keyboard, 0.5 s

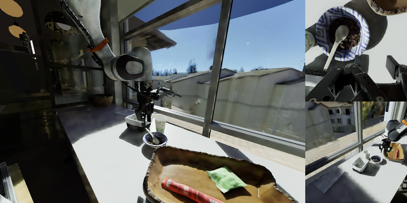R -27 221 472, 6 100 8, -47 10 -87, 48. Camera 388, 0 22 97, 100 -2 0

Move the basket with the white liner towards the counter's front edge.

> a69 f18 w117 i2 l1
